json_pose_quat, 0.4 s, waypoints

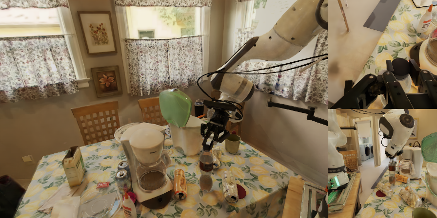R 431 2 269, 1 79 -61, 100 -2 -1, 30. Camera 156 550 687, 64 -67 -37, -74 -67 -7
{"arm": {"position": [0.431, 0.002, 0.269], "rotation": [0.313, -0.641, -0.627, -0.313], "gripper": 0.030}}

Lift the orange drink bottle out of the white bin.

{"arm": {"position": [0.432, 0.001, 0.262], "rotation": [0.313, -0.642, -0.626, -0.314], "gripper": 0.000}}
